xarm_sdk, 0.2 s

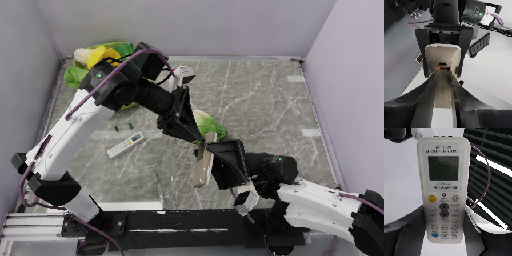R 79 -38 393, -28 84 46, -11 -50 86, 49. L 120 -15 415, -20 -82 -53, -10 -52 85, 22. Camera -186 11 961, 51 -3 -86, -2 -100 3
right.set_servo_cartesian([79.2, -38.4, 393.5, 61.8, 13.5, -168.9])
right.set_gripper_position(483)
left.set_servo_cartesian([119.7, -14.6, 414.6, 122.0, 1.4, -12.8])
left.set_gripper_position(213)

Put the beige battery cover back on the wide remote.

right.set_servo_cartesian([79.0, -38.6, 393.6, 61.8, 13.5, -168.9])
right.set_gripper_position(59)
left.set_servo_cartesian([121.9, -4.7, 421.4, 121.9, 1.6, -12.5])
left.set_gripper_position(0)
